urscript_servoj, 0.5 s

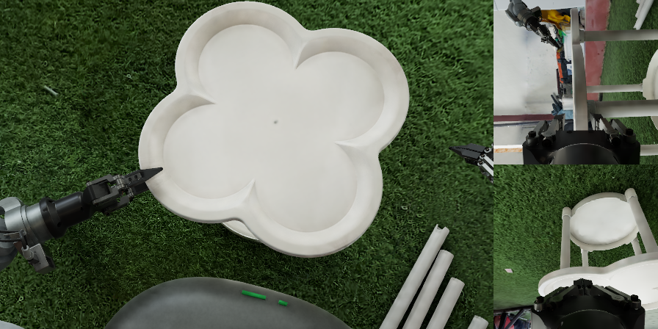R joints -14 20 -28 96 -136 18 48, 489 -201 390, 27 69 -68, -93 36 0, 0. L joints 94 -24 -7 -91 61 -16 -56, 321 242 323, 67 -75 0, 0 0 -100, 38. Camera 120 20 1244, 27 9 -96, 31 -95 0
servoj([-0.2380, 0.3422, -0.4874, 1.6759, -2.3655, 0.3220, 0.8423]) # right
rq_move(255) # right
servoj([1.6320, -0.4254, -0.1167, -1.5927, 1.0725, -0.2713, -0.9803]) # left
rq_move(156) # left

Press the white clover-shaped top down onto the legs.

servoj([-0.1726, 0.6914, -0.4988, 1.6215, -2.3718, 0.5969, 0.5613]) # right
rq_move(154) # left
